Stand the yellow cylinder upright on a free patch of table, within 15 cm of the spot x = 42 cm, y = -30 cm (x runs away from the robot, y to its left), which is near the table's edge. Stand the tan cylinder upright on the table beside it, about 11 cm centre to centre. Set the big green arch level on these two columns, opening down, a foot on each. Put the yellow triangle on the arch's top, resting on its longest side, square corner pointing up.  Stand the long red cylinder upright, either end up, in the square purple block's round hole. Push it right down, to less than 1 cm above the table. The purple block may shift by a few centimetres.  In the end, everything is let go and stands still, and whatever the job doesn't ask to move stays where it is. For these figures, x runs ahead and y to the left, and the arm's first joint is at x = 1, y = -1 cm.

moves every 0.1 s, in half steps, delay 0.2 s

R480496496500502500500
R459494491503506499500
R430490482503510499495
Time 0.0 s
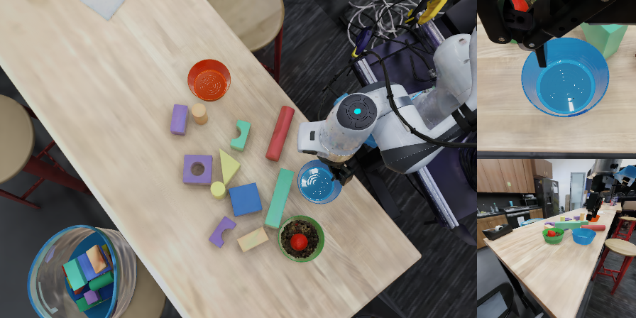C579 R555786297500599490562492422088e654673351

R405490477503512499495
R399494476505514498500
R390498476506514497500
R387500477506514497500
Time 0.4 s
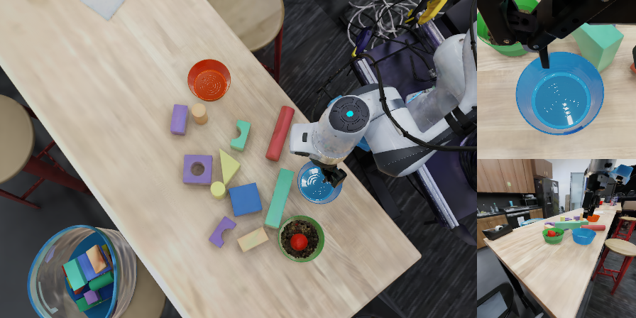C579 R548784295499599490559493420083e650672348

R383498476506516497500
R407498483505512496500
R407498483505512496494
R405496482506514494494
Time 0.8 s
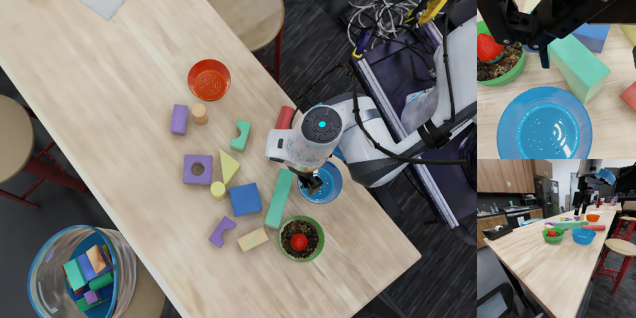C579 R535783291498600492554494416083e638672341

R397492480506514494500
R416492483506512494500
R414494482506512494500
R409494482506514494500
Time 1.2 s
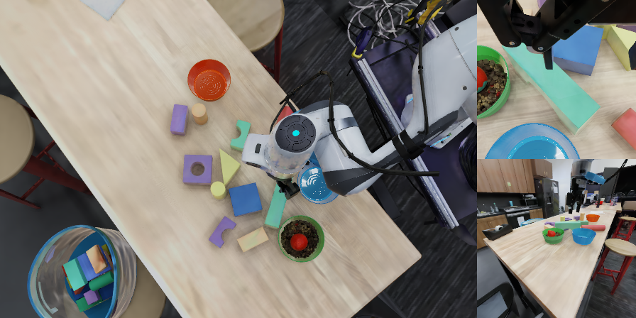C579 R523782289498600493550495413077e628673336

R397492480505514496500
R415494485505512496500
R411498483505512496493
R408500481506514494493
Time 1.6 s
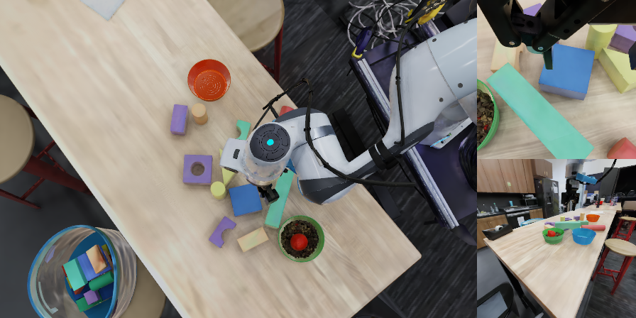C579 R512781286498600495545497411077e619675331

R402498478506516494495
R414498482503514495500
R420506483503512495500
R431510485503512495500
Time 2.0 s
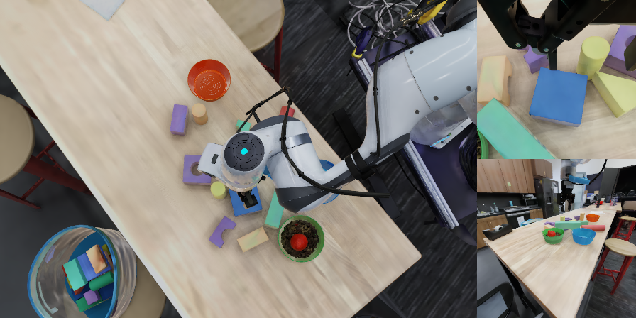C579 R501781284498600497540498409070e610679326

R439510487503512495500
R446510486503510495500
R452508487502510496500
R462504490500508496500
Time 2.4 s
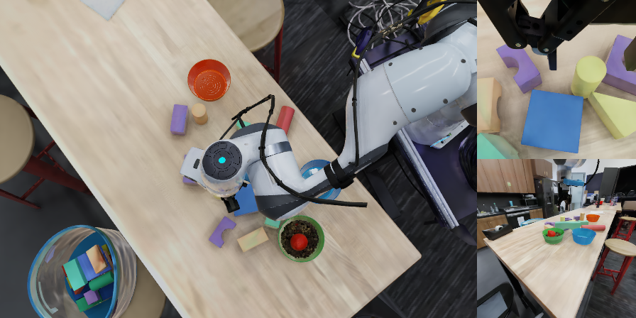C579 R492783282499600499536500407070e602683322

R472506493500508496500
R480508496500506496500
R483510498500506496500
R486514497500506496500
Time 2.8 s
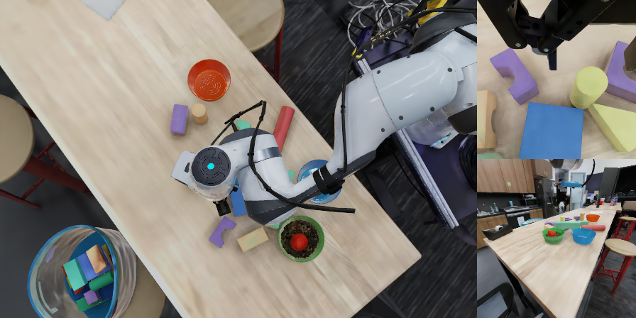C579 R488785281499600500534500406070e598686320

R486514497499506497500
R486508497499506497500
R486502497
R486498497
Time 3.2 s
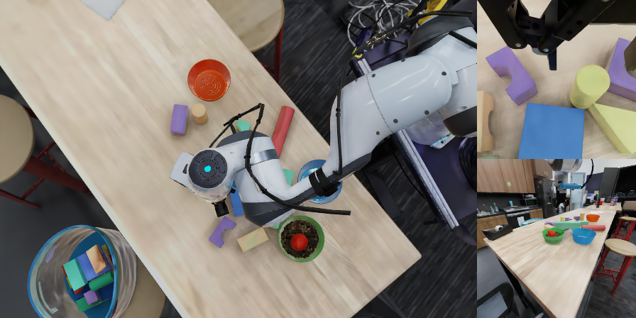C579 R488787281500600501533501406070e597687319

R486496497
R488496498
R489498499
R496500500
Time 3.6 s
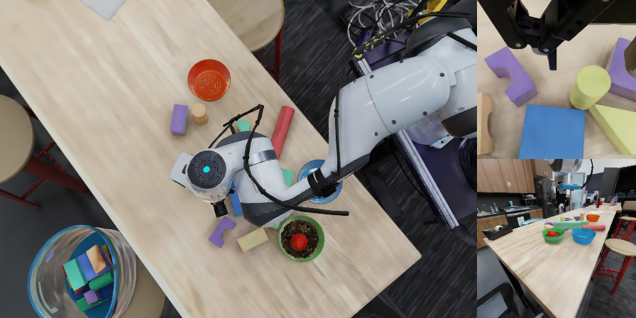C579 R487788280500600501532501405070e597688319

hold
hold
hold
hold
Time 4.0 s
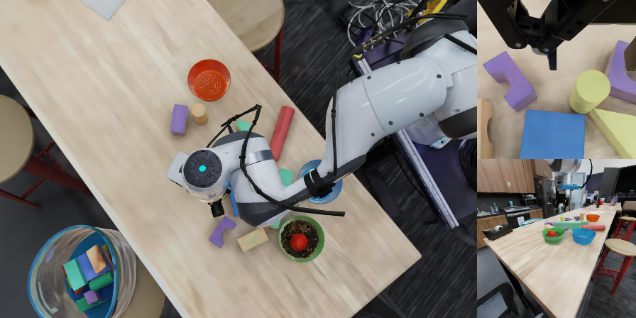C579 R486787280500600500531500405070e595689319

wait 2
R505498503500494500500
R506498506500490500500
R511496509500484500500
R516494513500478500500
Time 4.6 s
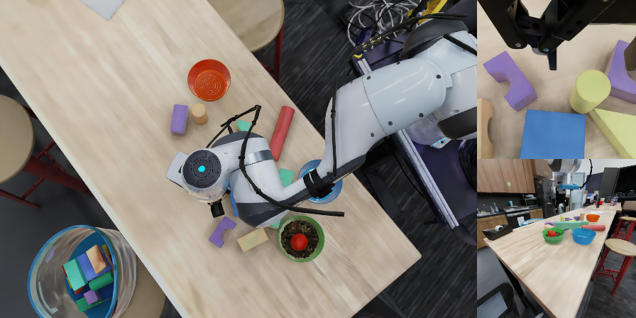C579 R486787280501600500531500405070e595689319

R517494514500480500500
R521492516500478500500
R525490516500478500500
R526490515500480500500
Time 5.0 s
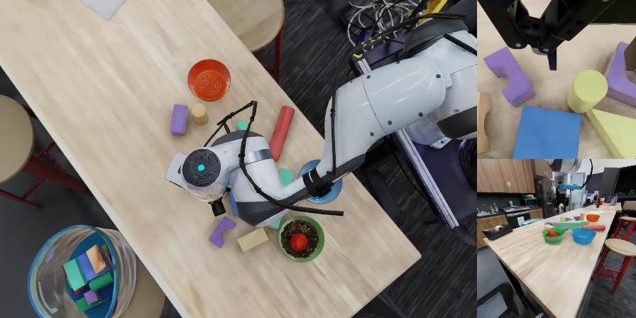C579 R486787281501600500537500407070e595689319

R529492514499482502500
R525492512499486502500
R524494511499490502500
R521496507499492502500
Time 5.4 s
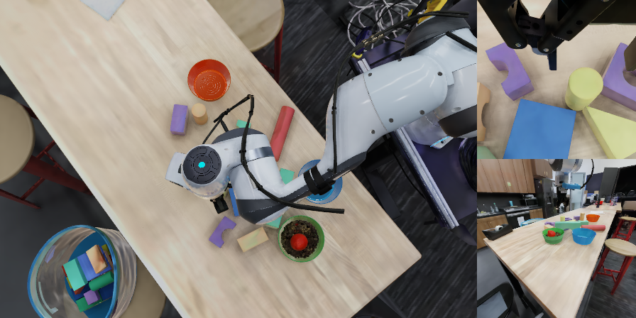C579 R486787282501600500543500410070e596688319

R519496506499492502500
R518496505499492502500
R518496505499494502500
R515496506
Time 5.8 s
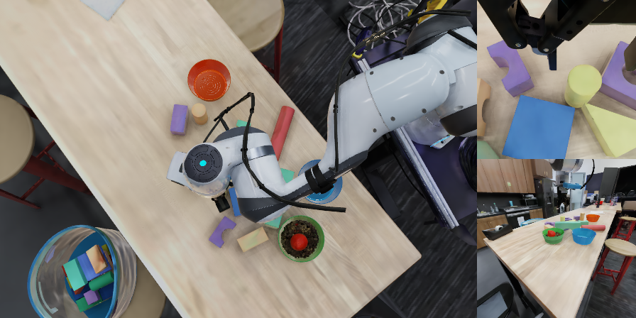C579 R487787283501600500545499410070e596688320

R509498505
R503500504
hold
R496504503
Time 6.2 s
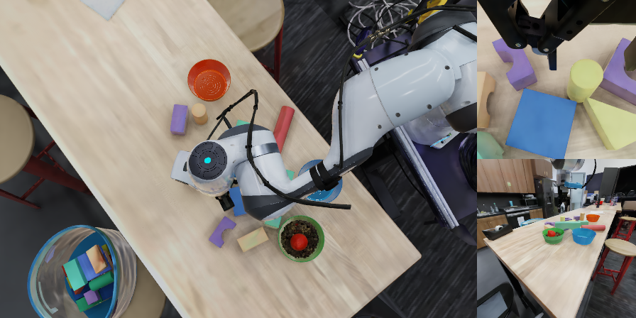C579 R489786283501600499547499412070e598686321

R495504502
R496502500
R496500500
R496500500
